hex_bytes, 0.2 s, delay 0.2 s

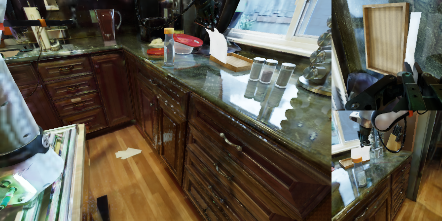R 220 103 844, 51 84 17, -80 54 -27, 9. Camera 293, -1 55 83, 100 2 0

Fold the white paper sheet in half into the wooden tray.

7E178085F8767F97FDFE8
